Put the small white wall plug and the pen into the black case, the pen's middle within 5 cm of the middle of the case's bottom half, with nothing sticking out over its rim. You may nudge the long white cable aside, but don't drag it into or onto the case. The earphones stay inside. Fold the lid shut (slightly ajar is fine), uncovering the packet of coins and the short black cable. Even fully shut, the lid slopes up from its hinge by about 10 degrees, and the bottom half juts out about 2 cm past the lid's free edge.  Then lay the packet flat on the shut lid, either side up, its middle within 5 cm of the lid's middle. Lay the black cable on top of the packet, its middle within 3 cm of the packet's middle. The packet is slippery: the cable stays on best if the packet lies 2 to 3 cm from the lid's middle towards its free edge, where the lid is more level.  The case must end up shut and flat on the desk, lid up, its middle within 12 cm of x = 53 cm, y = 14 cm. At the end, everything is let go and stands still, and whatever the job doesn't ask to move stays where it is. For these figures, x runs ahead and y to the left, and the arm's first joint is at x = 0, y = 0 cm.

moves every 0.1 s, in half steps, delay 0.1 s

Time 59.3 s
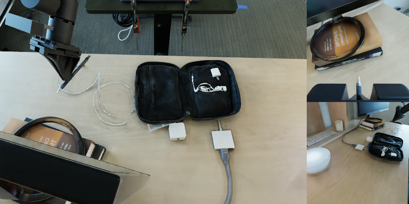C563 R440615327471563427416520550007

R633362466477458531493
R630356464474460529493
R618346460469462529493
R610342458465464527493
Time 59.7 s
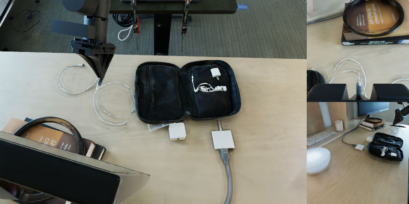C563 R464618330485569429406511531007

R608348457465466524493
R614360456467468521493
R617372453467468516493
R620406452471468512493
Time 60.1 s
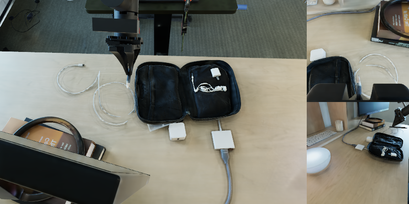C563 R485615331496570428401505511007

R621436455476470508493
R620438452475470505493
R620438448474470502493
R624442445473470499493
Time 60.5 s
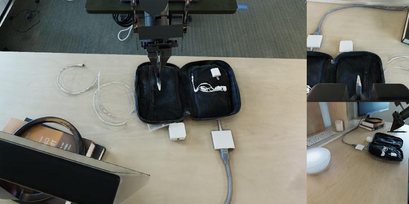C563 R505618331507572431400502492007

R628452445474470498493
R631452440473470495493
R635444433472468492493
R626434419466474491493
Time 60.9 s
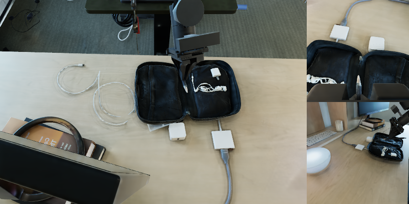C563 R524625333517575437403502476007

R616426407460478490493
R587436412461486489493
R567448415461492489493
R545446418461496489493
